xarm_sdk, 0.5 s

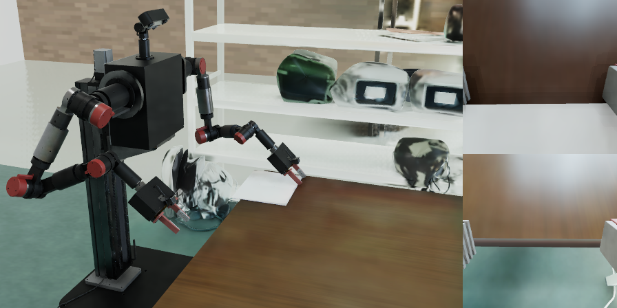R 310 -389 101, 78 3 -63, 3 -100 -1, 70. L 536 290 16, 72 0 -70, 0 -100 0, 70. Camera 948 -1675 849, -32 88 -34, 94 34 0
right.set_servo_cartesian([309.8, -389.1, 100.8, -178.8, -51.1, 0.6])
right.set_gripper_position(850)
left.set_servo_cartesian([535.5, 289.8, 15.9, -179.8, -45.9, 0.0])
left.set_gripper_position(850)

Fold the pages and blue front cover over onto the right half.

right.set_servo_cartesian([309.8, -387.1, 99.8, -178.6, -50.9, 0.4])
left.set_servo_cartesian([473.9, 296.5, 62.2, -192.9, -48.1, 12.5])
